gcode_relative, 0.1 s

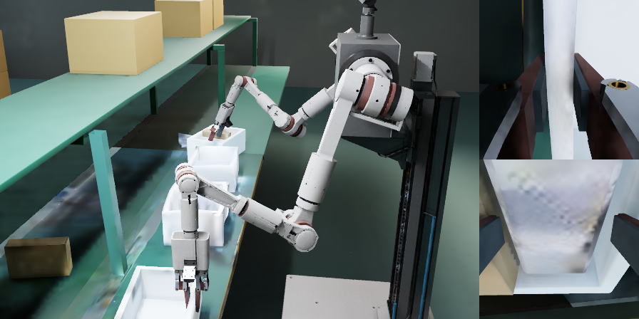R 663 -672 108, 39 -13 -91, 29 96 -1, 75. L 470 616 100, 0 0 -100, 100 10 0, 14. Base. Camera 202 1670 872, 13 -93 -34, -99 -14 0

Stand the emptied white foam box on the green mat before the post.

T1 G91 G1 X0.2 Y-0.5 Z3.3 A0.0 B-0.2 C0.0 S76.6
T2 G91 G1 X0.0 Y0.1 Z1.5 A0.0 B0.0 C0.0 S6.9
